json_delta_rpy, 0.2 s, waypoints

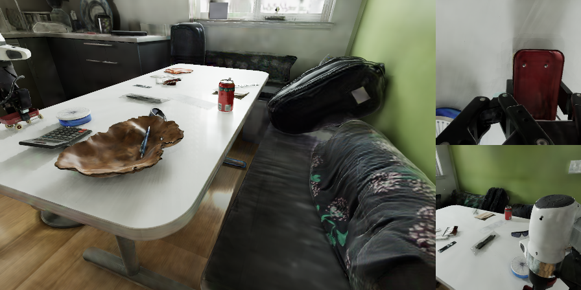R 336 380 37, 0 -2 -100, -41 91 -1, 50. Camera 267 -510 327, 66 55 -51, 65 -76 4

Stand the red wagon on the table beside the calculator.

{"arm": {"position": {"x": 1.7, "y": 1.8, "z": -3.0}, "rotation": {"roll": 0.6, "pitch": -0.3, "yaw": 0.0}, "grip": 0.12}}
